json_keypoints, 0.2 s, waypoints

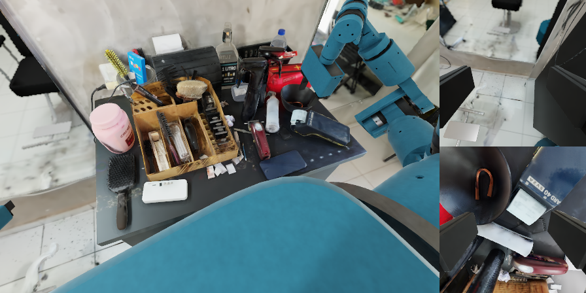R 407 -613 151, 12 -9 -99, -96 26 -13, 72. L 544 420 43, 77 -1 -64, -1 -100 1, 72. Base. Head -30 54. Camera 53 -31 649, 50 -31 -81, -50 -87 2
{"right": {"points": [393.7, -602.9, 269.6, 451.5, -625.0, 157.0, 363.4, -601.6, 144.7]}, "left": {"points": [451.8, 421.6, 119.8, 543.3, 374.3, 43.0, 544.1, 466.3, 42.3]}, "base": [0.0, 0.0, 0.000], "head": [-0.522, 0.940]}

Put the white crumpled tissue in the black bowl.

{"right": {"points": [399.5, -580.3, 261.5, 455.8, -601.6, 147.9, 367.6, -577.9, 137.0]}, "left": {"points": [451.8, 421.5, 119.6, 543.4, 374.1, 42.9, 544.2, 466.1, 42.1]}, "base": [0.0, 0.0, -0.001], "head": [-0.521, 0.937]}
